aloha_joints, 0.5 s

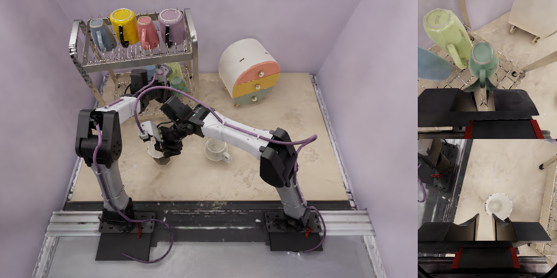R joints 56 122 110 -43 -34 -39, 227 170 152, -20 70 -68, 96 28 0, 33. L joints -5 116 79 7 27 15, 541 182 110, 71 -53 -46, -60 -80 0, 12. Camera -114 10 858, 49 -1 -87, 0 -100 1
[-0.094, 2.031, 1.383, 0.117, 0.477, 0.267, 0.14, 0.976, 2.129, 1.918, -0.751, -0.586, -0.680, 0.37]

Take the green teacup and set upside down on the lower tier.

[-0.097, 2.043, 1.403, 0.108, 0.480, 0.267, 0.00, 0.979, 2.135, 1.938, -0.775, -0.589, -0.694, 0.38]
